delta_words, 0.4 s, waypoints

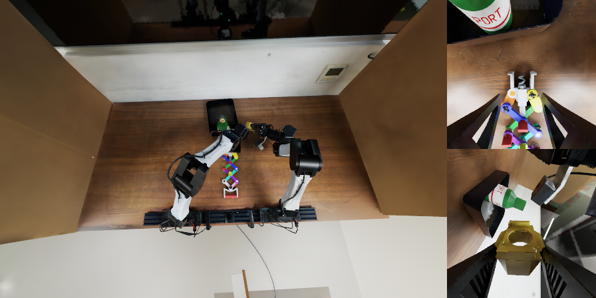R 154 773 437, -90 -1 43, -15 -93 -34, 61. L 30 845 338, 0 97 25, 100 0 -2, 62. Camera 910, -1 93 37, 100 1 0

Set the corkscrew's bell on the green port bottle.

R tipaway 0 close 41 L right 2 down 37 away 14 tipaway 0 close 1
